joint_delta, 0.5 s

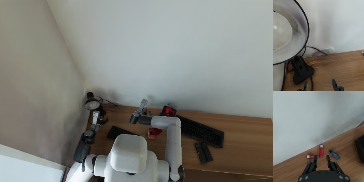R joints 79 8 -118 -77 136 -27 -74, 539 -65 69, 64 -31 -71, -44 -90 0, 26. L joints 31 30 -11 -128 -34 41 3, 401 293 127, 81 -10 -58, -13 -99 0, 70. Camera -89 -8 1362, 54 2 -84, 9 -100 3

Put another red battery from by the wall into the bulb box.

R482497498538501513526493
